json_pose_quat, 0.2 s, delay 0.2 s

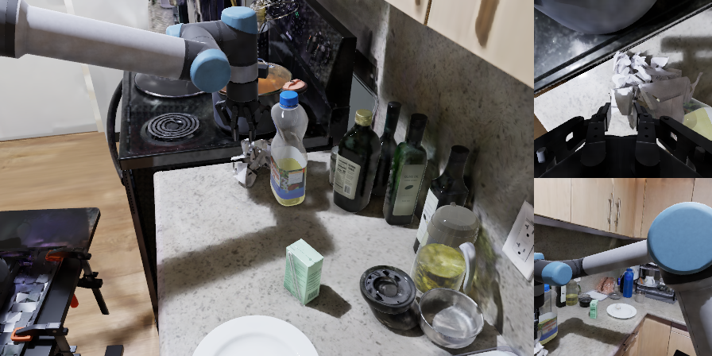R 603 277 133, 0 0 -100, 95 -31 0, 30. Camera 578 -691 719, 7 80 -60, 100 -9 0
{"arm": {"position": [0.603, 0.277, 0.133], "rotation": [0.002, -0.809, -0.588, 0.001], "gripper": 0.030}}

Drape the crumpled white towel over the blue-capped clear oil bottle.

{"arm": {"position": [0.604, 0.276, 0.128], "rotation": [0.001, -0.809, -0.588, 0.001]}}
